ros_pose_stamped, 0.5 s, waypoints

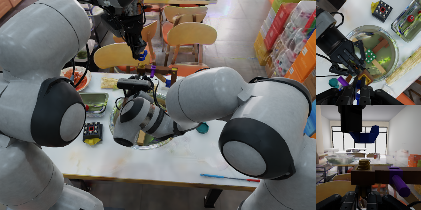R 556 122 332, 100 -5 -2, -5 -100 1, 15. L 542 138 440, -5 -1 -100, 76 65 -4, 9. Camera -120 -2 952, 63 5 -78, 8 -100 0
right_pose: {position: {x: 0.5560, y: 0.1218, z: 0.3319}, orientation: {x: 0.712, y: -0.017, z: 0.701, w: 0.021}}
right_gripper: {position: 0.0154}
left_pose: {position: {x: 0.5418, y: 0.1380, z: 0.4399}, orientation: {x: -0.416, y: -0.909, z: 0.016, w: 0.018}}
left_gripper: {position: 0.0094}

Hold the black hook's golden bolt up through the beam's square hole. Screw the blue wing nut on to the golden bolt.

right_pose: {position: {x: 0.5592, y: 0.1223, z: 0.3545}, orientation: {x: 0.695, y: -0.019, z: 0.719, w: 0.020}}
right_gripper: {position: 0.0007}
left_pose: {position: {x: 0.5419, y: 0.1380, z: 0.4398}, orientation: {x: -0.416, y: -0.909, z: 0.016, w: 0.019}}
left_gripper: {position: 0.0000}
